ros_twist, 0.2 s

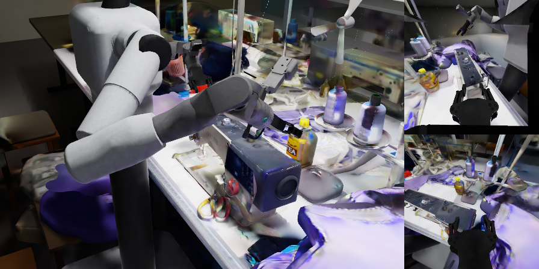R 257 -435 350, 75 31 -59, 38 -93 -1, 72. L 324 79 262, -28 -94 -21, -96 29 0, 42. Camera -333 -1072 795, 43 76 -48, 87 -49 0

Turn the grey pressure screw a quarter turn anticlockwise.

right_twist: {linear: {x: 0.000, y: 0.000, z: 0.000}, angular: {x: 0.00, y: 0.00, z: 0.00}}
right_gripper: {position: 0.072}
left_twist: {linear: {x: 0.000, y: -0.007, z: 0.002}, angular: {x: 0.01, y: 0.03, z: -0.01}}
left_gripper: {position: 0.043}
